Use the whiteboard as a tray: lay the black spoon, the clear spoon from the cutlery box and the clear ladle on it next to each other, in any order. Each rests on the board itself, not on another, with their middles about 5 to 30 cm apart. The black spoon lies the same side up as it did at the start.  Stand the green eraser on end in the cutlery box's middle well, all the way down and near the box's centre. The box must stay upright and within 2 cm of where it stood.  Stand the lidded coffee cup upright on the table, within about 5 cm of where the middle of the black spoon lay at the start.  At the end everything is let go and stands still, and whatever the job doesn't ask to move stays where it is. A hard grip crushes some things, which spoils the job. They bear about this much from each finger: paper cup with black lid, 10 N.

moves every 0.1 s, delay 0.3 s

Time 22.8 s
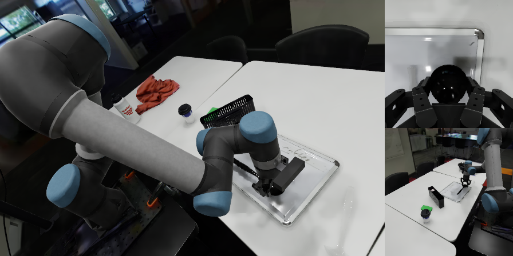C538 R504655331499600500420499440054

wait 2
R500505501
R500511501
R500516501
R500519501
R500519501
R500517501
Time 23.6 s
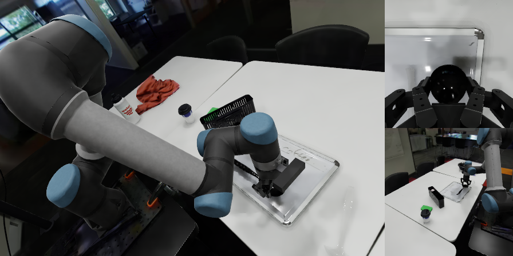C538 R504657331499600500420499440054

R500514501
R500510501500499499519
R500506501500499499519
R500503501500499499519
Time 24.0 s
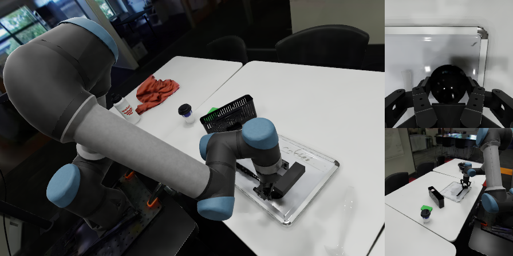C538 R503661331499600500420499440054

R500502501500500500519
R500501501500500500515
hold
hold
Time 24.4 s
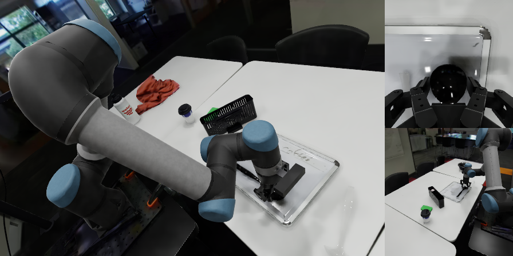C538 R504662331500600500420500440072

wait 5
R500488500
R500476500
R500466500500500500472
R500459500500500500472
R500467500500500500472
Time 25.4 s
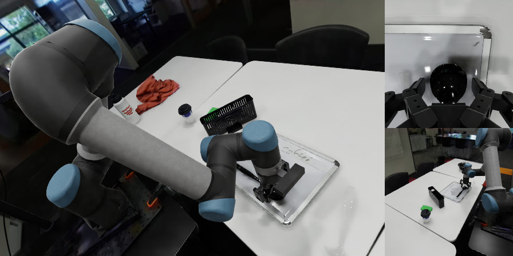C538 R503661331500600500420500440073

R500476500
R500485500500500500486
R501491500
R501494500
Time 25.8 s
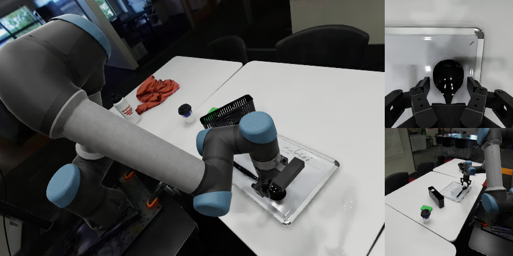C538 R503654331499600500420499440045

R501496499
R501498499
hold
hold
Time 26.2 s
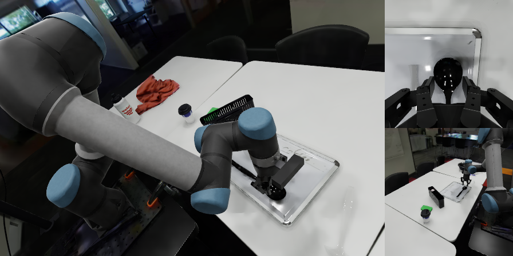C538 R503652331499600500420499440045

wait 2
R502501499500501500500
R506500497500505500500
R513500493500510500500
R520500488500517500500
R528500483500523500500
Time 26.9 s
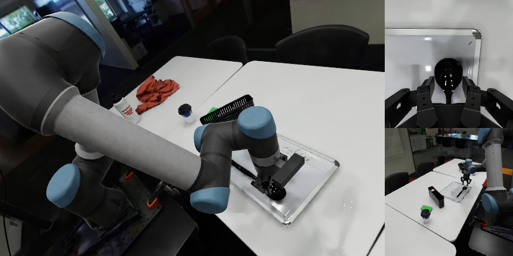C538 R504651331500600500420500440045

R535500479501530500500
R540499475501535500500
R545499471501540500500
R547498468501543501500
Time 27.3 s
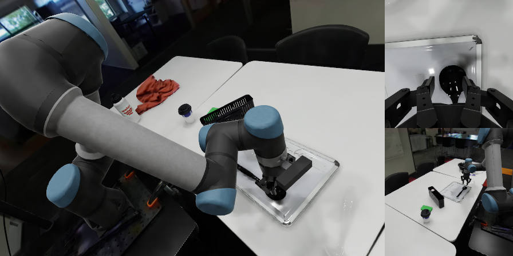C538 R511650327500600500410500456045

R548498466500545501500
R548498465500546501500
R546498465500546501500
R544498466500544501500
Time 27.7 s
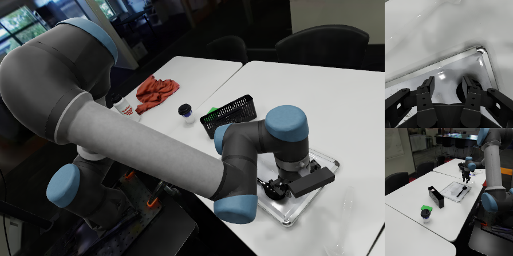C538 R522649320501600500401501489045

R540498467500542501500
R535498470500538501500
R529499473500533501500
R523500478500527501500
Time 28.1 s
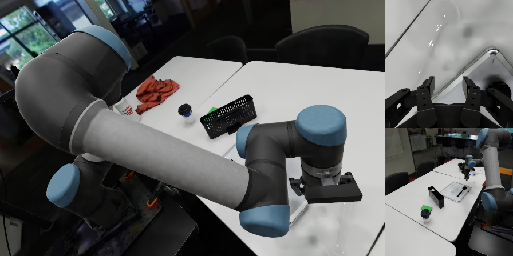C538 R532648312500600500402500522045

R516501484500520501500
R510502489500513501500
R505503494500508500500
R501503497501504500500
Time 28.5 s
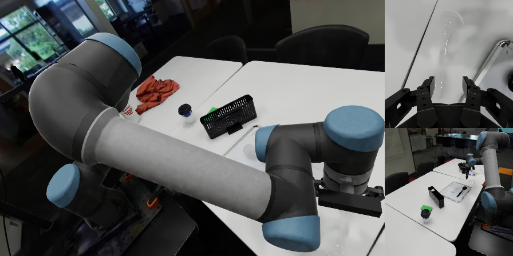C538 R540647306500600500412500548045

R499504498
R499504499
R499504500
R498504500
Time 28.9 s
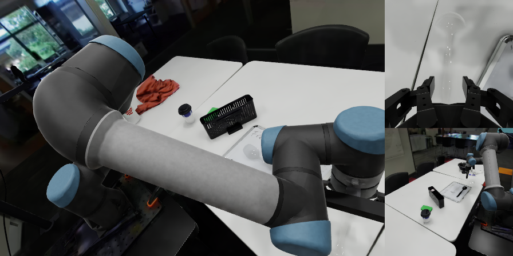C538 R541646305501600500415501552045

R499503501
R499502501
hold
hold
